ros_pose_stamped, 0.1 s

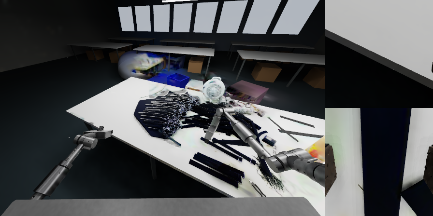R 642 -384 38, -1 0 -100, 77 -64 0, 61. L 670 444 108, 75 -1 -67, -1 -100 0, 78. Base. Camera 79 -2 801, 79 -1 -61, -1 -100 0
right_pose: {position: {x: 0.6419, y: -0.3838, z: 0.0379}, orientation: {x: -0.905, y: -0.425, z: 0.002, w: 0.001}}
right_gripper: {position: 0.0606}
left_pose: {position: {x: 0.6702, y: 0.4444, z: 0.1078}, orientation: {x: 0.913, y: -0.002, z: 0.408, w: 0.002}}
left_gripper: {position: 0.0779}
base: {forward: 0.0000, left: 0.0000, turn_left: 0.000}

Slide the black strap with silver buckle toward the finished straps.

right_pose: {position: {x: 0.6446, y: -0.3849, z: 0.0353}, orientation: {x: -0.906, y: -0.424, z: 0.003, w: 0.001}}
right_gripper: {position: 0.0603}
left_pose: {position: {x: 0.6702, y: 0.4446, z: 0.1078}, orientation: {x: 0.913, y: -0.002, z: 0.408, w: 0.001}}
